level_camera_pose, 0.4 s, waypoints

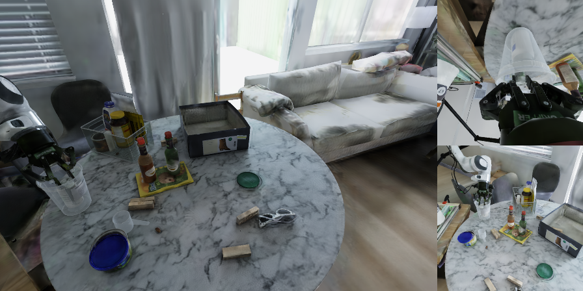R -450 441 458, 54 75 -38, 57 0 82, 33. Camera 561, 0 56 83, 100 0 0
R388610365554575462557500582033

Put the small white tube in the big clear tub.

R388610365554575462557500582048
